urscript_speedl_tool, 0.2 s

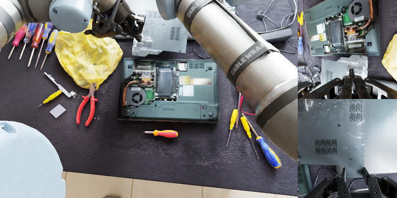R 135 638 505, 0 100 4, 13 -4 99, 44. L -60 592 400, 41 91 -7, -90 42 13, 1. Camera 702, -4 95 30, 100 4 0

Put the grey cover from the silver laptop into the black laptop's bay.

speedl(in_tool([0.048, -0.290, 0.015, 0.24, -0.03, -0.16]), a=5) # right
rq_move(246) # right
speedl(in_tool([0.215, -0.074, 0.040, 0.02, -0.10, -0.19]), a=5) # left
rq_move(255) # left
